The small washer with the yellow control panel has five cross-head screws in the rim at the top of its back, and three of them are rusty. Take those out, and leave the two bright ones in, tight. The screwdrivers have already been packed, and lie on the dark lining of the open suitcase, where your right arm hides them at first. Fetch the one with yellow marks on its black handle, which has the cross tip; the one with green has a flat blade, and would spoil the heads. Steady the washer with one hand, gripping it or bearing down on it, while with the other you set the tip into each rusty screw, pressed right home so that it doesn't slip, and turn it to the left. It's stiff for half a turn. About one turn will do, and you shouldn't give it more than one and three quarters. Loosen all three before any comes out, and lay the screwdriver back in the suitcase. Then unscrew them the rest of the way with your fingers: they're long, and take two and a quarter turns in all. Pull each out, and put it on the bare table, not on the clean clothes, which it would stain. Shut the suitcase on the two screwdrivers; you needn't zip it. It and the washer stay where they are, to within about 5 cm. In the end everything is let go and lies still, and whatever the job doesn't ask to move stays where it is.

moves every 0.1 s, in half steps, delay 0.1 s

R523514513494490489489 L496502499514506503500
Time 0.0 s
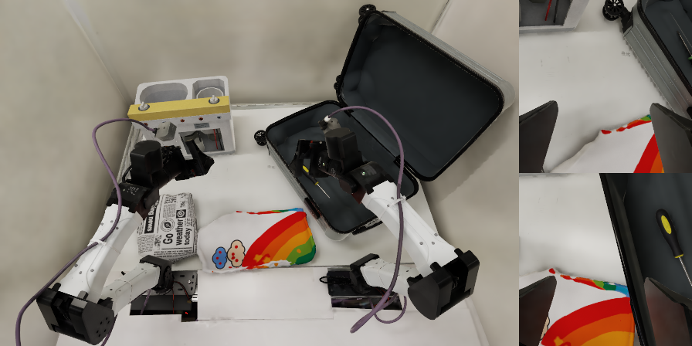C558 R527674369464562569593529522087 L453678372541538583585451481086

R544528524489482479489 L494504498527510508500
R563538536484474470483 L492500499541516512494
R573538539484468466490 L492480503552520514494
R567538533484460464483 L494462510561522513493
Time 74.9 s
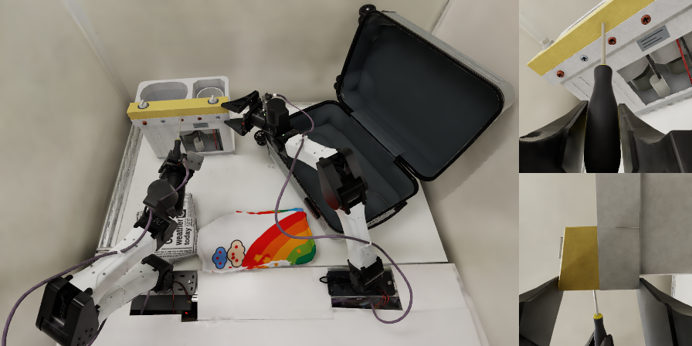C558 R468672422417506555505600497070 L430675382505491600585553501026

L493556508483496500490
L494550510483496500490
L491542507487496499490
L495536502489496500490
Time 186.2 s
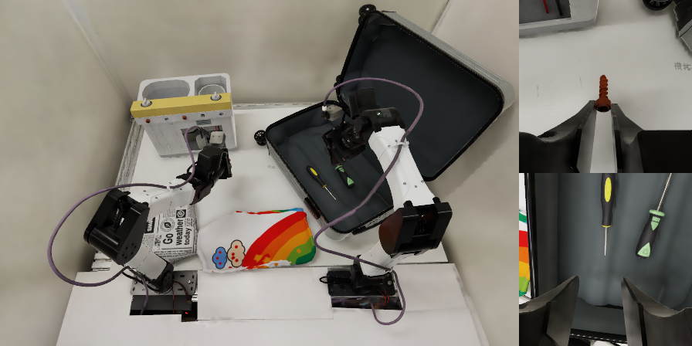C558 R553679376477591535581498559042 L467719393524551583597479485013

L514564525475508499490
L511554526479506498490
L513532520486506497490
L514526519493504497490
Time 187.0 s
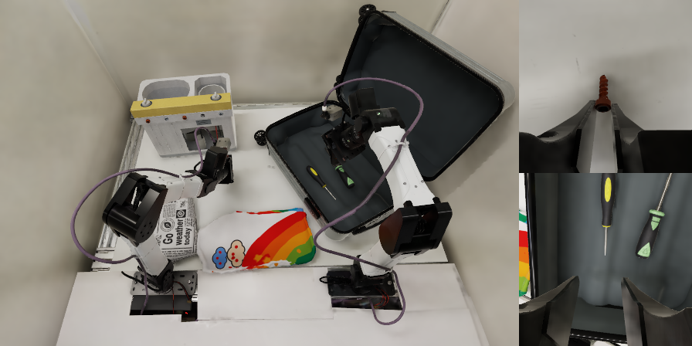C558 R553679376477591535581498559042 L467733393523563574597480486013

L512516524500502494490
L511516521
L511518521
L511512521502502494490
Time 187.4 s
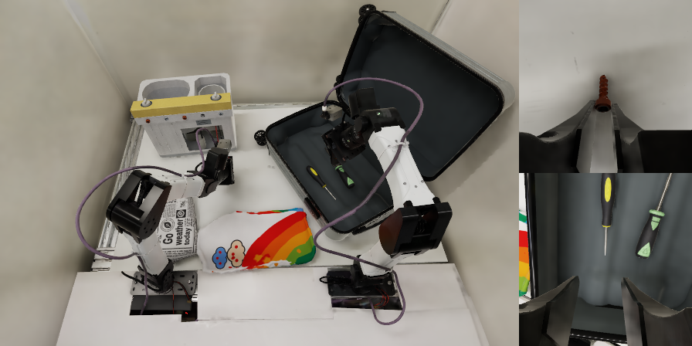C558 R553679376477591535581498559042 L467735393524564573597480486013

L509508521
L510506519
L508504518
L508504518
L508506518
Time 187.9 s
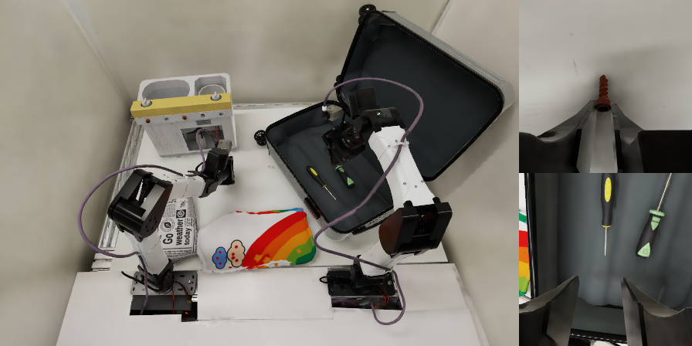C558 R553679376477591535581498559042 L467736393524564573597480486013

L509504516
L507498514
L506498507
L503498503
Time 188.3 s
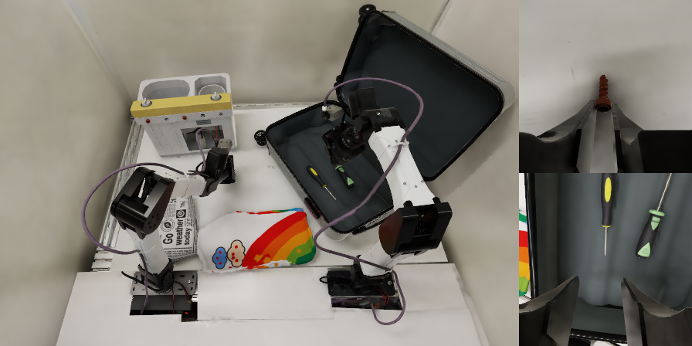C558 R553679376477591535581498559042 L468737395526563574596478485013

hold
hold
hold
hold
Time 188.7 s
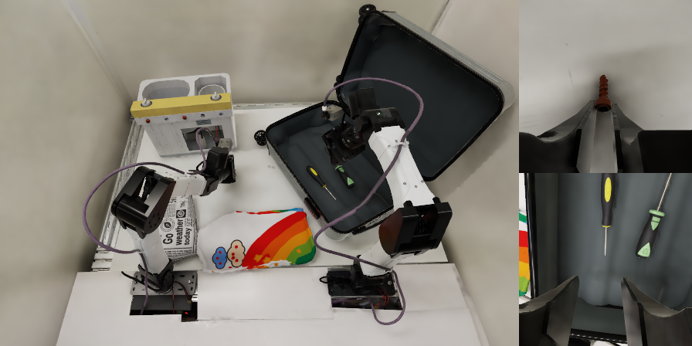C558 R553679376477591535581498559042 L469737396526562574596477485013

L499500497499500502519
L499500497499500502519
L499500497499500502518
hold
hold
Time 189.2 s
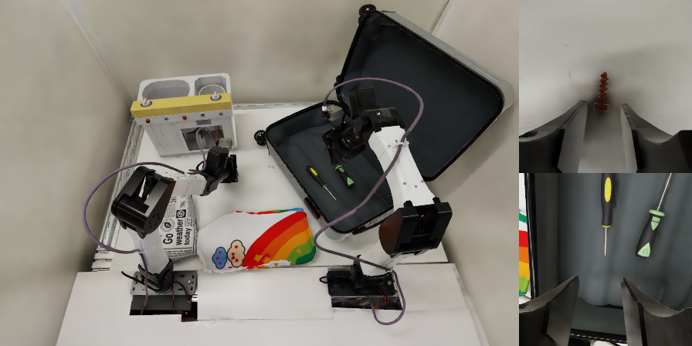C558 R553679376477591535581498559042 L469737396526563573596478485031

hold
hold
L499458491
L498416484504500501500
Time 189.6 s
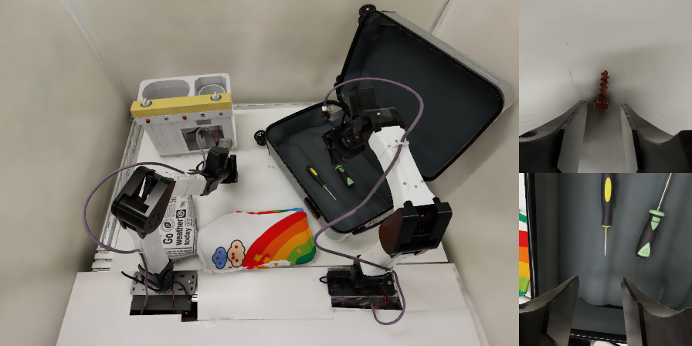C558 R553679376477591535581498559042 L468737395526564573596478485031

L478386489516494502500
L461364502533490504500
L438376510541484510500
L423404510543482517500
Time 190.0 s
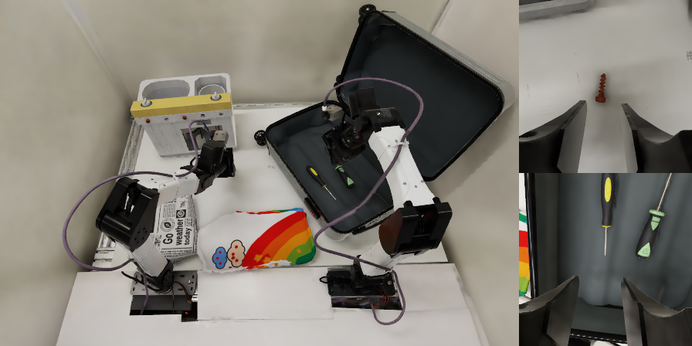C558 R553679376477591535581498559042 L466717397525554581596478485031

L409428507541480521500
L401430510544478519500
L404418516549478517500
L408402520554478517500
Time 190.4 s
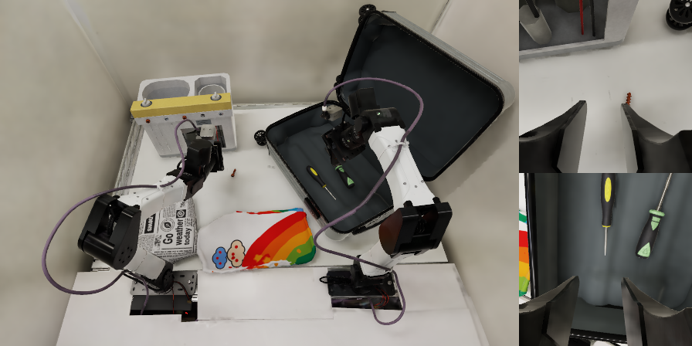C558 R553679376477591535581498559042 L453707399513540591599488491031

L412396521556478516500
L413396519556478516500
L412398517556478516500
L412398515556478516500
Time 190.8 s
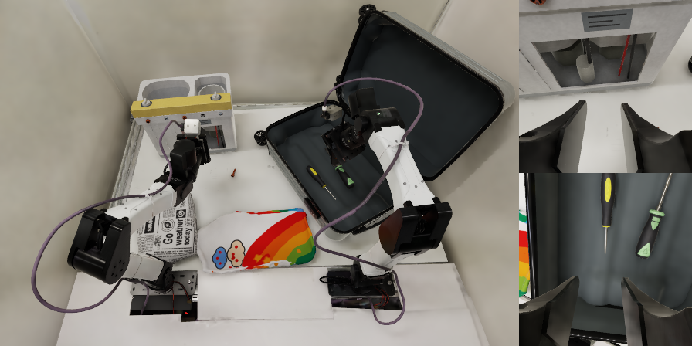C558 R553679376477591535581498559042 L441693404502517598600496498031

L439424508541488559500
L463450501522496601500
L483474493505502640500
L493494491495502659500
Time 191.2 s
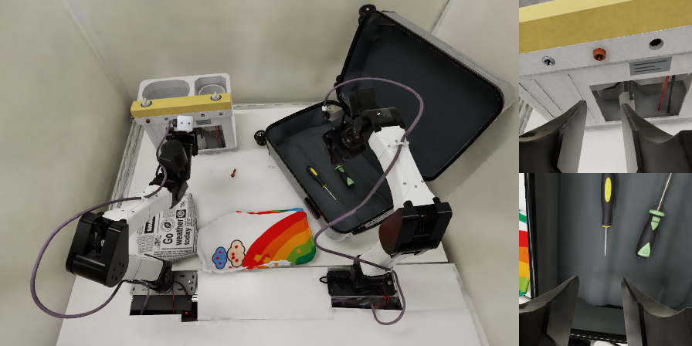C558 R553679376477591535581498559042 L432682407496501600596529503031

L492506493489500670500
L488510493487498673500
L487508490487498675500
L489506489489498676500
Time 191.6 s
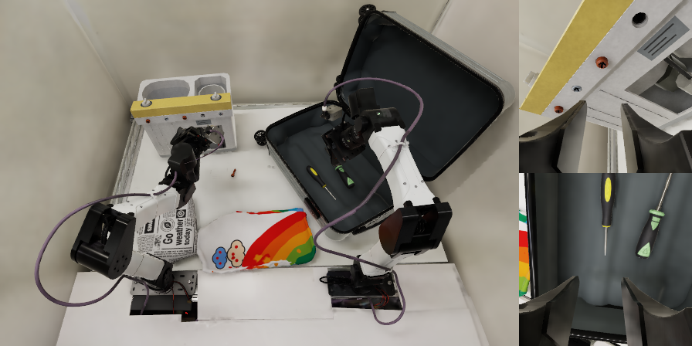C558 R553679376477591535581498559042 L429680407497506600547588496031

L494500489489498676500
L496500488489500674500
L498496488494500629500
L498494488498500581500
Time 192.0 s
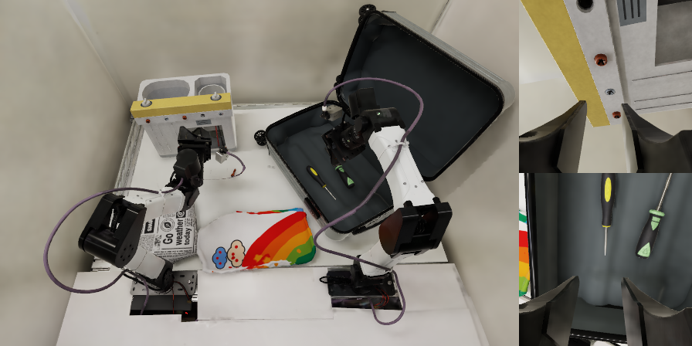C558 R553679376477591535581498559042 L428677407494510599470595489031

L502492490503500542500
L500498489503500520500
L498506488503500510500
L497510490
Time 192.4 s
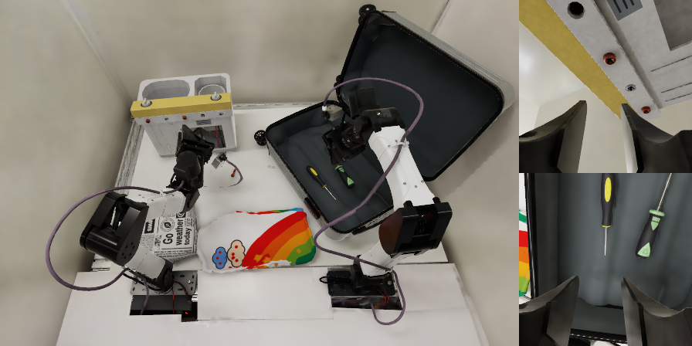C558 R553679376477591535581498559042 L429674407493508599454588490031

L497510490
L498508495
L499504497
hold
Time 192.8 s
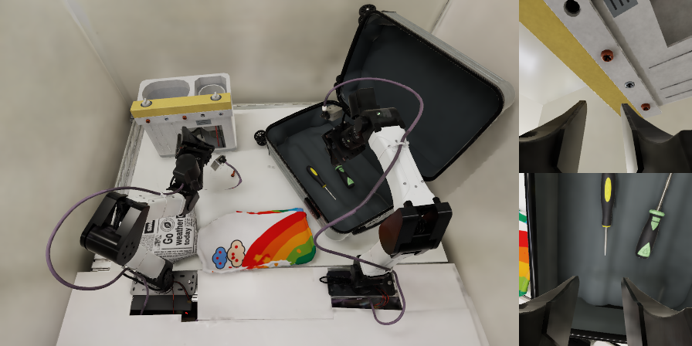C558 R553679376477591535581498559042 L429675406493507600453588491031

hold
L500504500
L500506500
L500504500
hold
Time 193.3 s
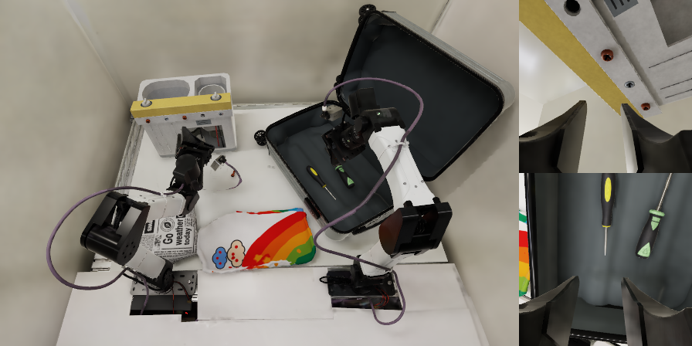C558 R553679376477591535581498559042 L429675406493507599453588491031

hold
hold
L496502526
L494502547
L497498552
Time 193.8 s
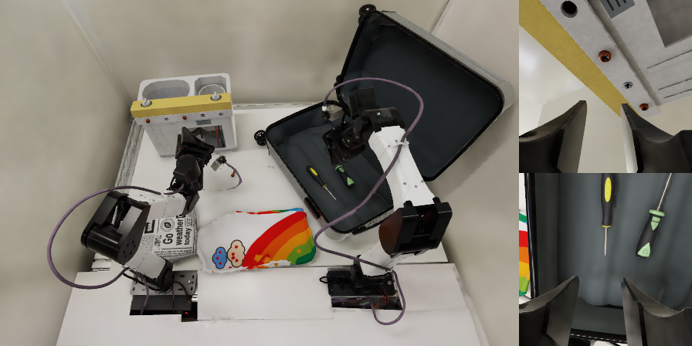C558 R553679376477591535581498559042 L428678408492509599452587488031

L497478557
L503462553510504497500
L504464551508504497500
L503472546507504498500
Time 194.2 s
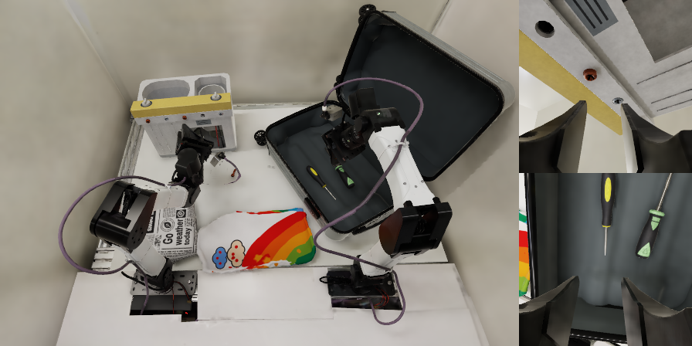C558 R553679376477591535581498559042 L427679414490509599453587487031

L504476534505504498500
L505476530505504498500
L505474530505504498500
L504472534505504498500
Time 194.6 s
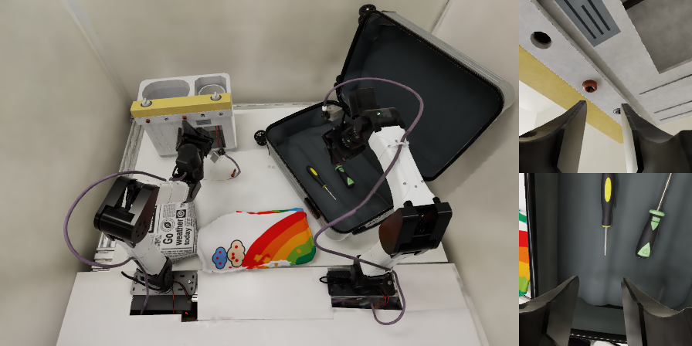C558 R553679376477591535581498559042 L426679417490509599453587487031

L503474536505504498500
L502478533
L503480529
L506480524
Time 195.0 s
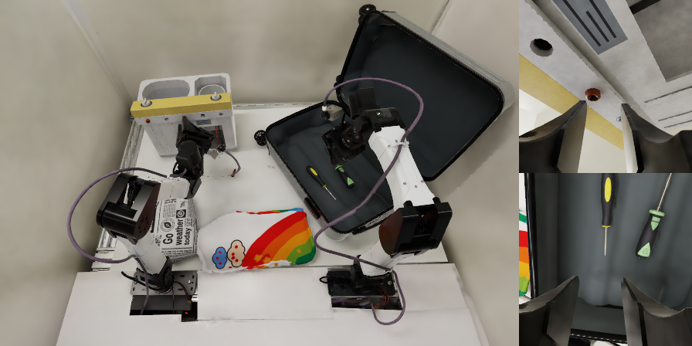C558 R553679376477591535581498559042 L426679420490509599453588488031

L505478519
L504478517
L504478517
L504478517
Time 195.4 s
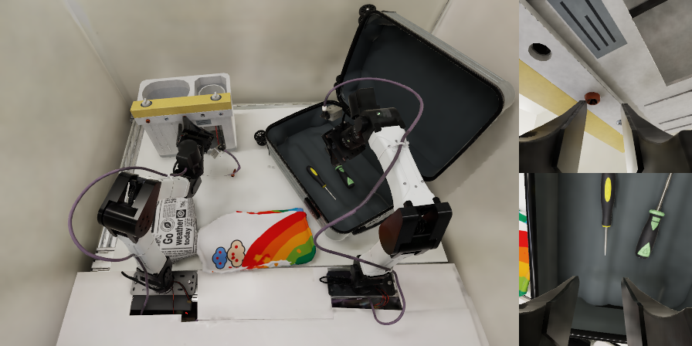C558 R553679376477591535581498559042 L426678421491508599453588488031

L503482514
L503492508
hold
L502504501
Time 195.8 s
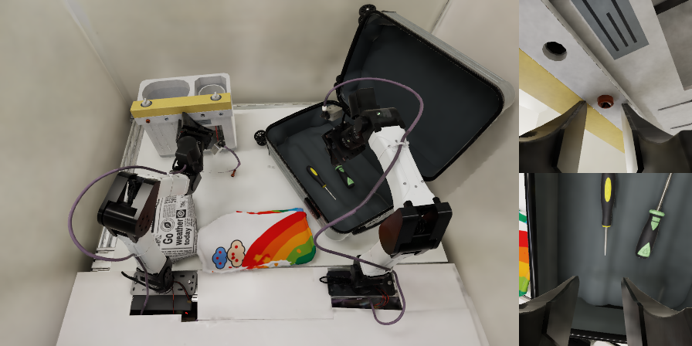C558 R553679376477591535581498559042 L427675422492506599454588491031

L502504501
L502504501
L502504501
L502504501
L502504501
L502504501
L502504501
L502504501
L502504501497500501468
L502504501497500501468
L502506501497500501480
L504500501500502500488
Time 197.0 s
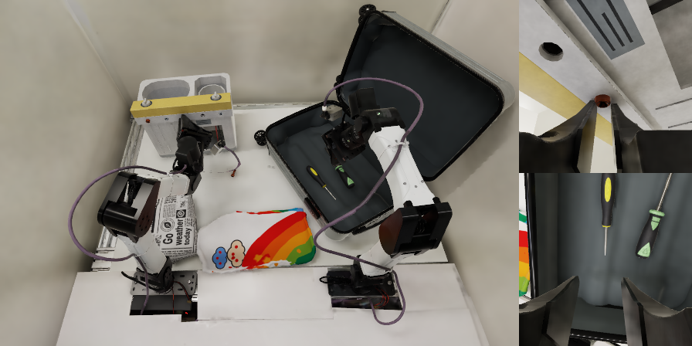C558 R553679376477591535581498559042 L426676422491507599454588490012

L504500501500502500488
L504500501500502500488
L504500501504502458490
L504500501508502415490
L504500501512502376490
L504500501512502354490
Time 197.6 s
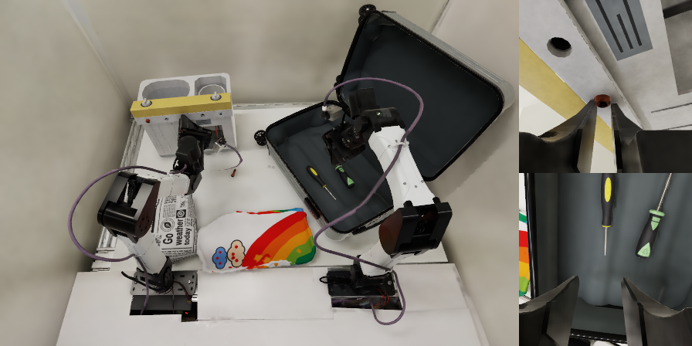C558 R553679376477591535581498559042 L426677422492506600477597493012

L504500501514502344490
L504500501515502338490
L504500501515502336490
L506498502516502334490
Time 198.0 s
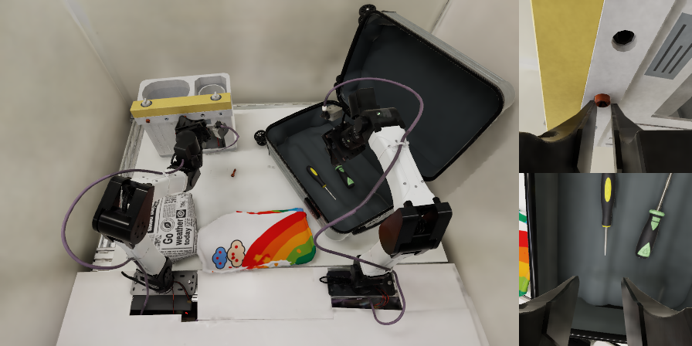C558 R553679376477591535581498559042 L426681422494503600546589500012

L505498504516502334490
L503498503516502334490
L503498503517502332490
L503498503517502332490
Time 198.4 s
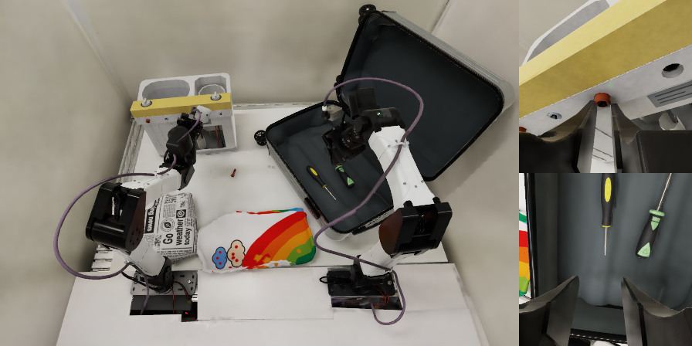C558 R553679376477591535581498559042 L429683422495500600594534505012

L503498503517502332490
L503498503517500332490
L502498501519500333490
L501498496519498333490
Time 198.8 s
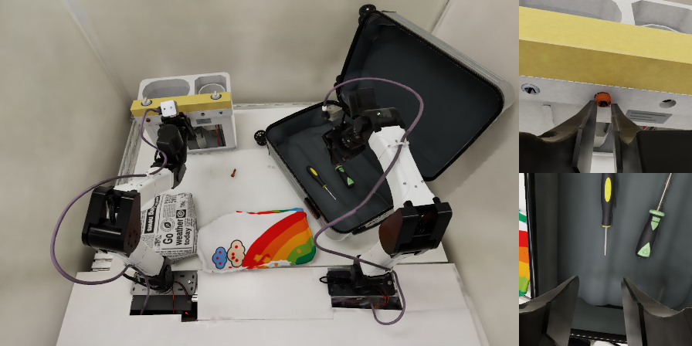C558 R553679376477591535581498559042 L433683424493499600591460506012

L500498496519498333490
L498498495519496333490
L500498496519496333490
L499498497519496333490
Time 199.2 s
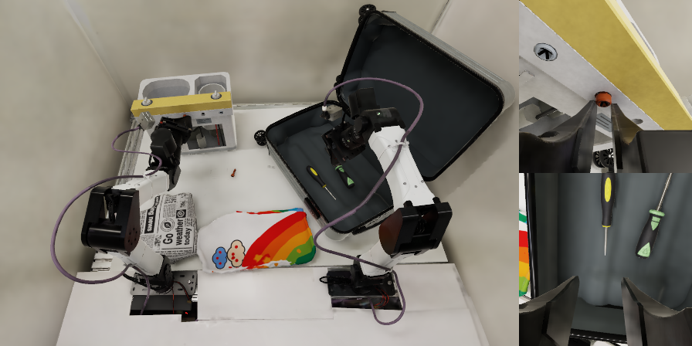C558 R553679376477591535581498559042 L436680424490499599538408503012

L497498497518496335490
L497498497519496333490
L495498496514496377520
L494500498510496420520
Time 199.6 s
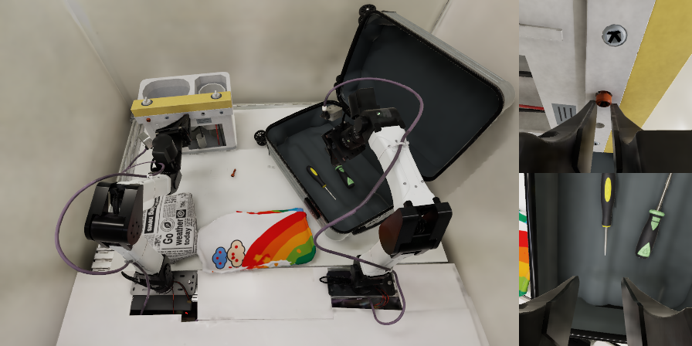C558 R553679376477591535581498559042 L436676424488501599467406497013

L491500496506496457518
L494494493506496479500
L497490492507496488500
L499492491507496494500
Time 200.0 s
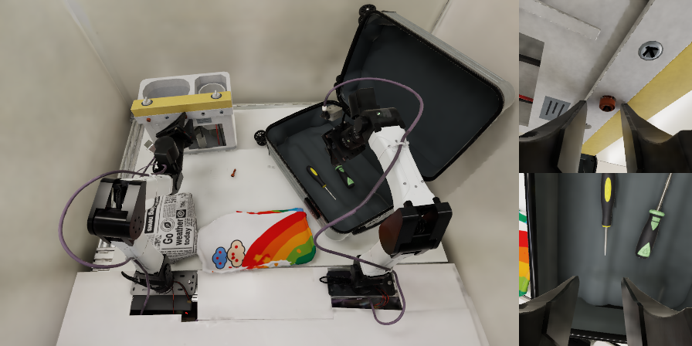C558 R553679376477591535581498559042 L436676425487503599452413496031

L497496492503496497500
L497504492497498546500
L500508494491498593500
L502508494486500634500
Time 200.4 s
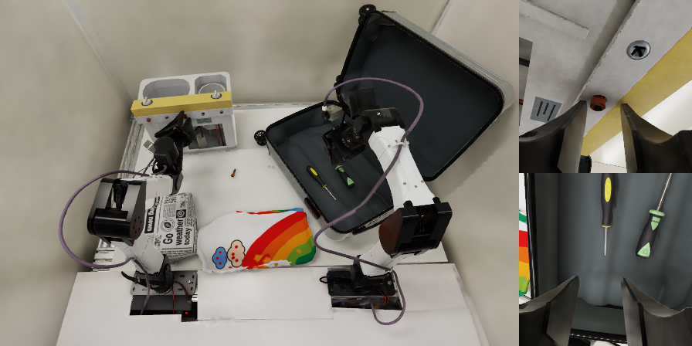C558 R553679376477591535581498559042 L435676424486500599460408494031

L503502493483500657500
L500494494483500669500
L499490497482500676500
L495488502483500678500
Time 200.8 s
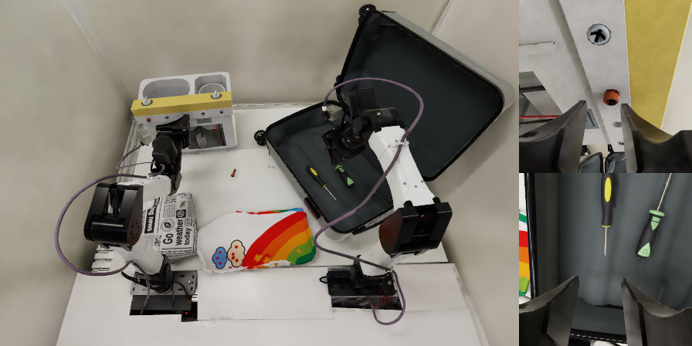C558 R553679376477591535581498559042 L435681423488497599529404501031

L497488503481500679500
L496488500480500681500
L492486499481500684500
L490480498482500687500
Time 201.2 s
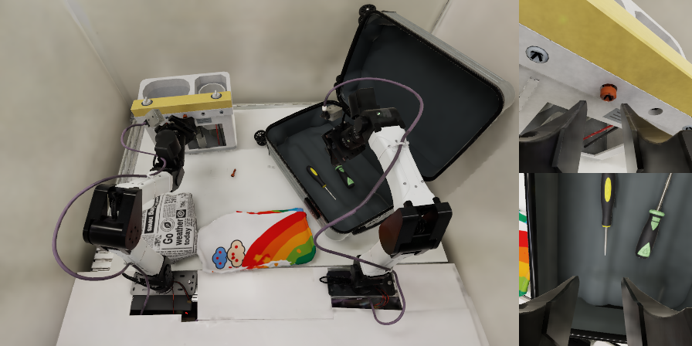C558 R553679376477591535581498559042 L435686423492498600587451505031

L488476497482500687500
L487474499483498689500
L487474501483498691500
L486480503483498691500
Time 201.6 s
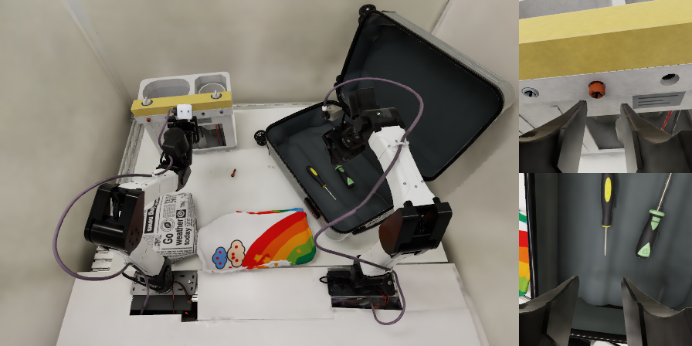C558 R553679376477591535581498559042 L431685422496499600596527504031

L486484507482498693500
L490480509484498694500
L493474508486500692500
L496470505486502692500
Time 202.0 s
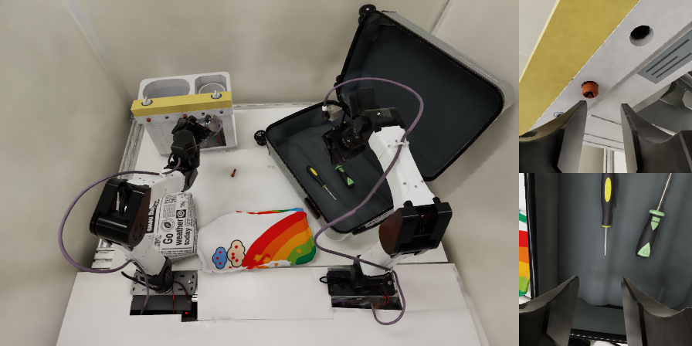C558 R553679376477591535581498559042 L427684422496506600548588497031

L499474504486502692500
L499482504487500665500
L500492506488500635500
L502496507492500591500
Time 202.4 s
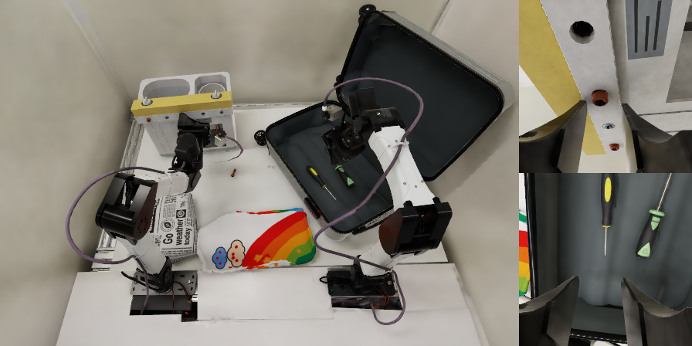C558 R553679376477591535581498559042 L426678423493507600476597492031

L502494505496500554500
L499494502498500532500
L497498501497500518500
L497502501497500514500
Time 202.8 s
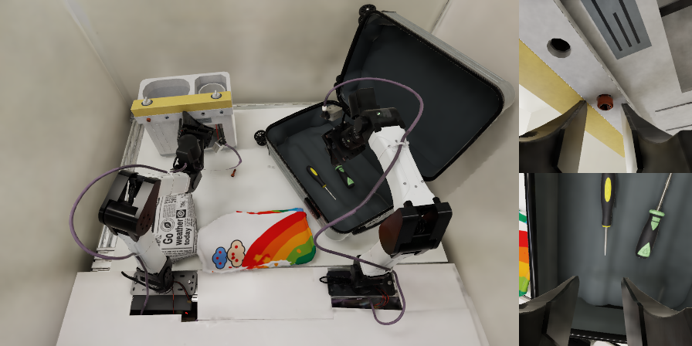C558 R553679376477591535581498559042 L427675424492506600457590491031

L497506501496500509500
L497506501497500507500
L496506500
L497508501
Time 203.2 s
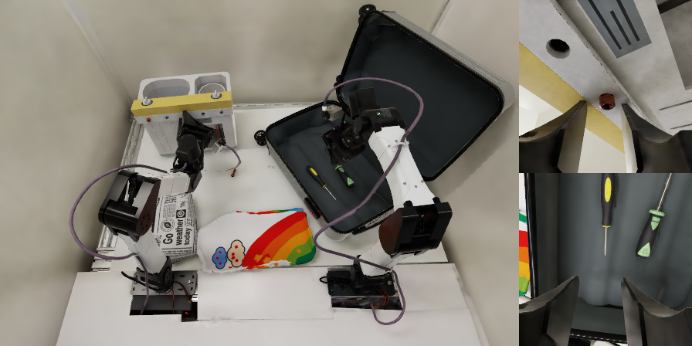C558 R553679376477591535581498559042 L427675424492506599454588491031

L498508499
L500506500
L502504501
hold
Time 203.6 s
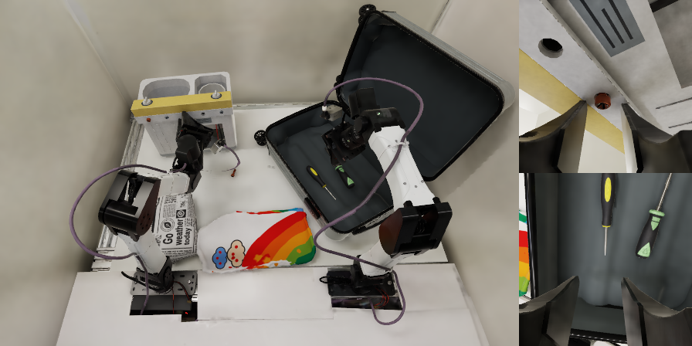C558 R553679376477591535581498559042 L426676424491507599454588490031

hold
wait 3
L502500501500502500469
L502500501500502500469
L502500501500502500481
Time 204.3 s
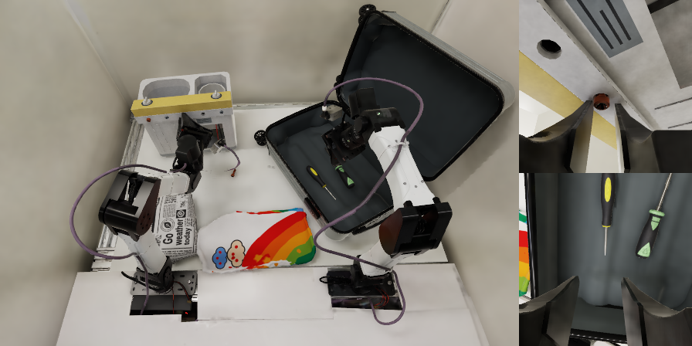C558 R553679376477591535581498559042 L426676424492507599453588490013

L500500500500500500488
L500500500500500500488
L500500500500500500488
L500500494500500483490
L502500490502500467490
L502500490507500423490
L502500490510500381490
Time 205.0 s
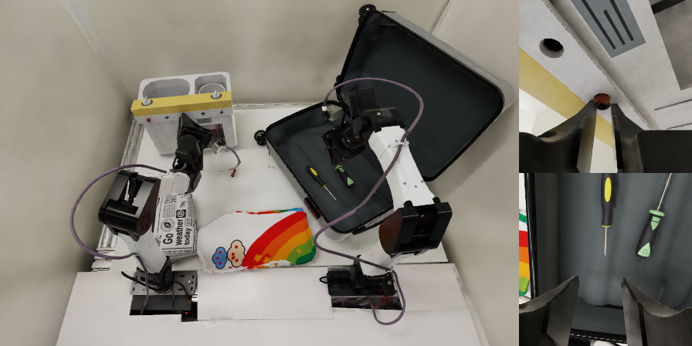C558 R553679376477591535581498559042 L426676424493506600461592492013

L499500491512500350490
L499500491512498335490
L499500491511498326490
L499498491512496322490
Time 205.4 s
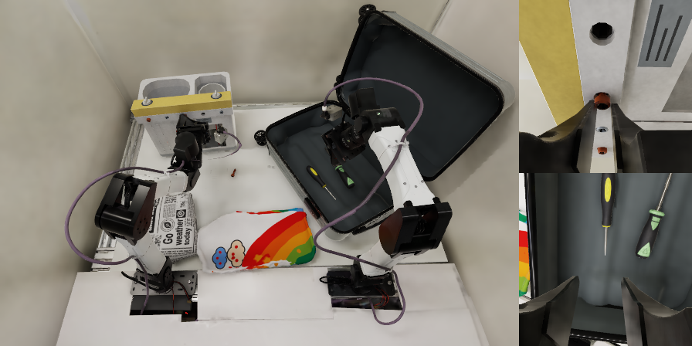C558 R553679376477591535581498559042 L426680424497503600526596498013

L504498491513498320490
L504498491512496318490
L504496491512496318490
L503496493510496317490
